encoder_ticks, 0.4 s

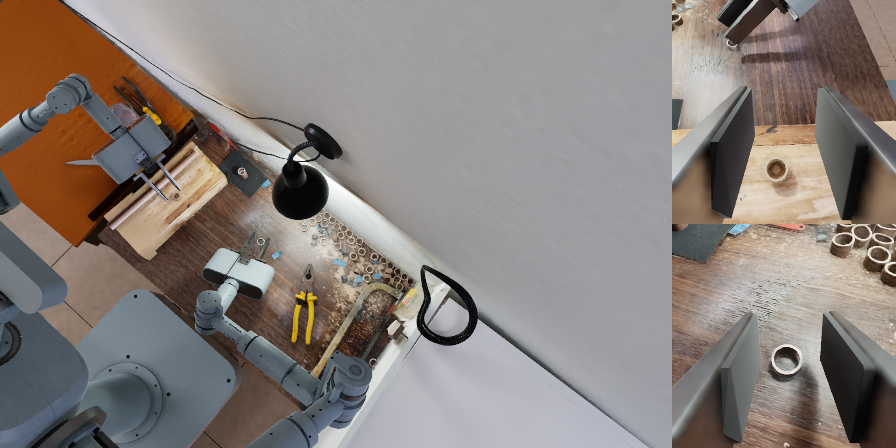R joints 9 78 -14 -99 -2 71 91, 461 -74 41, 72 25 -64, 33 -94 0, 33. L joints -149 -76 114 -112 -65 94 50, 407 153 168, -13 -75 -65, -99 10 8, 33. Camera 395 -368 1382, 17 12 -98, 64 -77 2
2148,2931,1889,920,2022,2861,3087,33,357,1178,3341,772,1310,3112,2617,33

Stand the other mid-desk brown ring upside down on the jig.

2145,2931,1888,923,2019,2861,3089,33,355,1177,3341,767,1312,3114,2611,33
